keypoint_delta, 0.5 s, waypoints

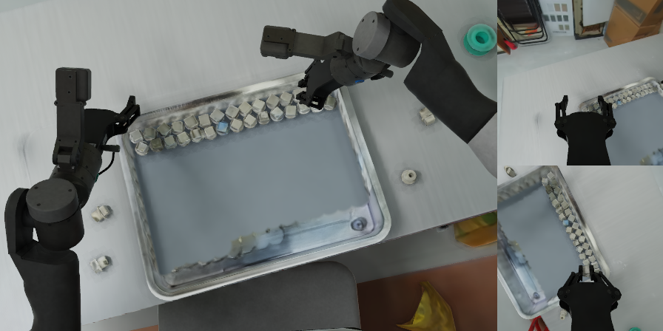R 93 1008 361, -36 93 7, 18 0 98, 16. L -225 933 319, 7 60 80, 100 1 -9, 72. Camera 1134, 0 98 22, 100 0 0

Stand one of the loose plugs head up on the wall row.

R419563470401420538397421506
